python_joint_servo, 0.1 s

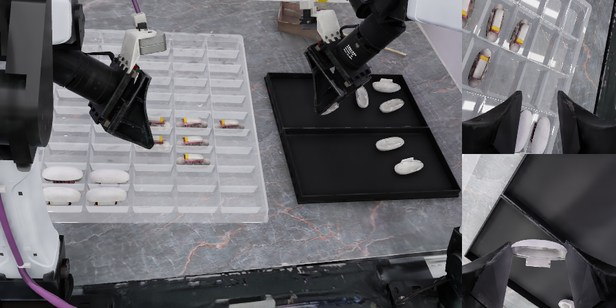R joints 14 111 86 -51 -19 -20, 363 -165 81, 13 38 -92, 62 -75 -22, 58. L joints -3 95 61 -56 55 56, 257 169 105, -4 -82 -57, -85 -27 45, 39. Camera -266 190 713, 61 -20 -77, -12 -98 16
right.servo_j([0.251, 1.938, 1.499, -0.896, -0.329, -0.357])
right.gripper.move(0.058)
left.servo_j([-0.056, 1.655, 1.072, -0.975, 0.952, 0.982])
left.gripper.move(0.039)

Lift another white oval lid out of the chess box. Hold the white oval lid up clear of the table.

right.servo_j([0.275, 1.803, 1.368, -0.683, -0.532, -0.405])
right.gripper.move(0.047)
left.servo_j([-0.047, 1.638, 1.030, -0.751, 1.130, 0.616])
left.gripper.move(0.048)
